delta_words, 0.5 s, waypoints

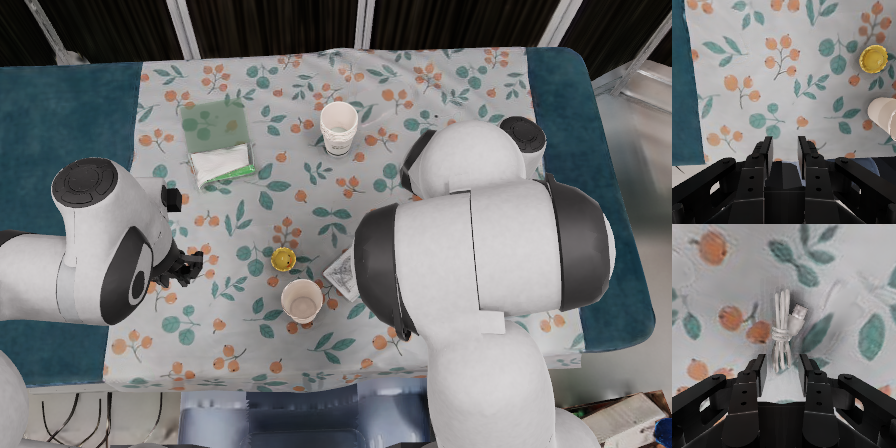R 285 1055 446, 1 100 0, 89 -1 46, 30. L -241 892 277, 5 100 -2, 100 -5 4, 24. Camera 1080, 2 92 38, 100 -2 0

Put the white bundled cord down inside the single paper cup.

R left 18 up 59 near 13 tipnear 10 cw 8 tipleft 2 close 30 L left 1 tipaway 1 close 1
